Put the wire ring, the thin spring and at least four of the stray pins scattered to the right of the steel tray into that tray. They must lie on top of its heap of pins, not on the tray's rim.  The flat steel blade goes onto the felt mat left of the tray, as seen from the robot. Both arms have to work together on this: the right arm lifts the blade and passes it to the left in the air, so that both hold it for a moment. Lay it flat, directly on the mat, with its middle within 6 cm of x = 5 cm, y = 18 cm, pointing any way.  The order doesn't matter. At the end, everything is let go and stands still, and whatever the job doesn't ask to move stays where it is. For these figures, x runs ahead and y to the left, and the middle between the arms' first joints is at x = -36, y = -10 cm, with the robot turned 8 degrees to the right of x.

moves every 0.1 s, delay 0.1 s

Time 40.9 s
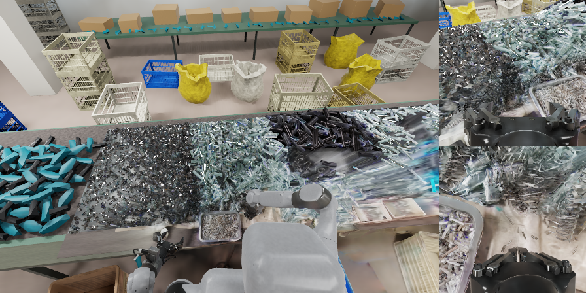C547 R547825383499600499595501533003e599685346 L443773347523556579596502471088e438730197

R499476503
R500470502
R500465502
R499477502
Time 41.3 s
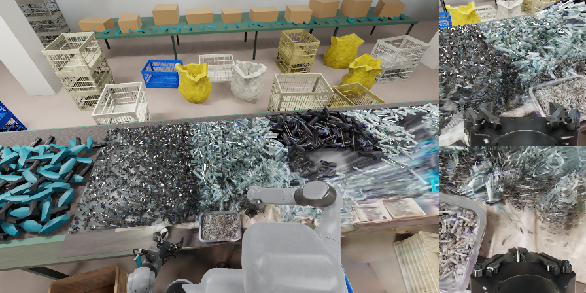C547 R547813383499600499595501533003e601678345 L443773347523556579596502471088e438730197

R499491502
R500499500
hold
hold
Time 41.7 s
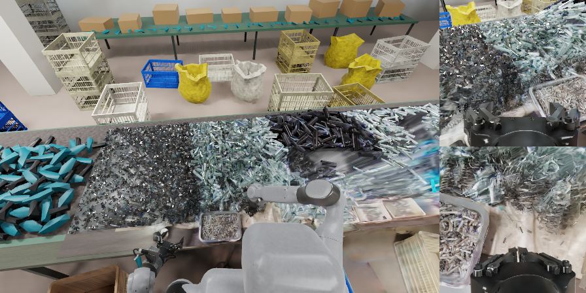C547 R547811383499600500594501533003e601675345 L443773347523556579596502471088e438730197

R488499497500502500498
R476500494
R465500491501502500498
R464500490501503500498e490517505
R466500489e496523504
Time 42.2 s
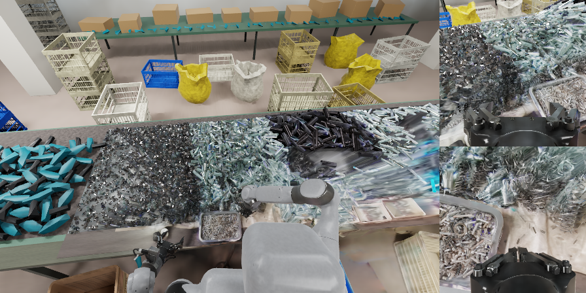C547 R536811381501600501596499529003e595677347 L443773347523556579596502471088e438730197

R465502489499503501498
R467503491499503500498
R470502493500502500498e494527502
R483501497e507531499
